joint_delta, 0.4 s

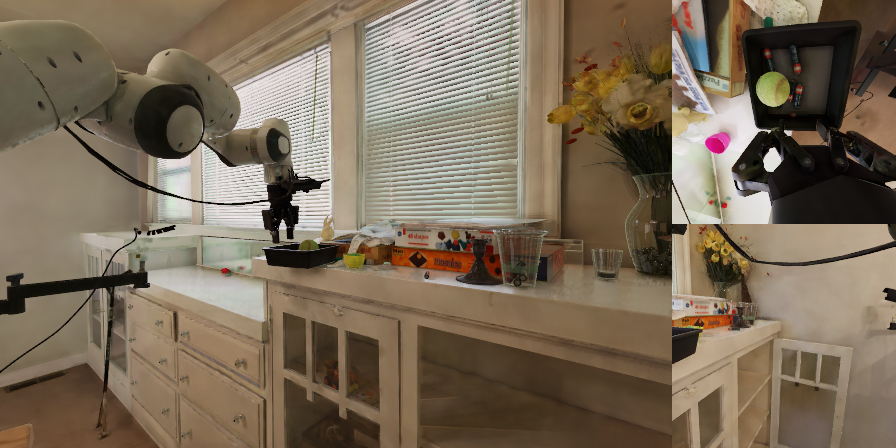R joints 21 53 24 -48 -21 105 -71, 682 430 73, 9 6 -99, -93 -35 -11, 62. Camera 199 -448 152, 62 79 -4, 79 -62 -1

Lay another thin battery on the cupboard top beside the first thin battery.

R503526504546504483483501
